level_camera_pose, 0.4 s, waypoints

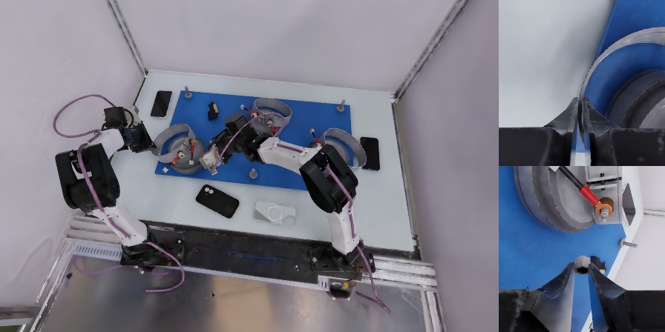R -135 815 526, -79 57 24, -42 -78 47, 16. L -382 881 557, 14 81 57, 93 -30 20, 5. Camera 937, -1 88 47, 100 1 0
R466704382421557524458422547016 L405720389514581557593470520005

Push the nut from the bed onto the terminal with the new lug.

R459702382412541522469412537000 L405720389514581557593470520000
